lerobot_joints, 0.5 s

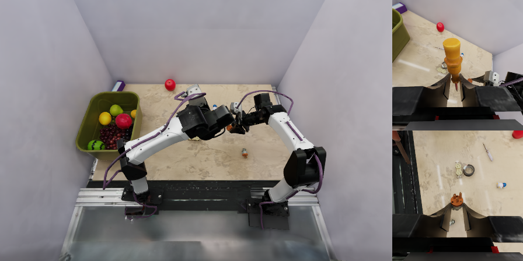R joints 14 95 80 -51 -49 -60, 327 -110 187, 7 80 -60, 100 -9 -1, 32. L joints -64 100 119 -81 -63 -81, 283 43 361, 89 20 -41, 35 -87 34, 18. Camera -163 31 953, 51 4 -86, 9 -100 1
{"right_j1.pos": 14.0, "right_j2.pos": 94.9, "right_j3.pos": 80.1, "right_j4.pos": -51.1, "right_j5.pos": -49.4, "right_j6.pos": -59.8, "right_grip.pos": 37, "left_j1.pos": -63.7, "left_j2.pos": 99.6, "left_j3.pos": 118.9, "left_j4.pos": -80.8, "left_j5.pos": -63.0, "left_j6.pos": -81.1, "left_grip.pos": 22}

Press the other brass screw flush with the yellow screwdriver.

{"right_j1.pos": 18.1, "right_j2.pos": 100.3, "right_j3.pos": 84.8, "right_j4.pos": -55.0, "right_j5.pos": -29.8, "right_j6.pos": -58.3, "right_grip.pos": 0, "left_j1.pos": -58.0, "left_j2.pos": 90.6, "left_j3.pos": 102.5, "left_j4.pos": -83.9, "left_j5.pos": -48.5, "left_j6.pos": -95.5, "left_grip.pos": 0}
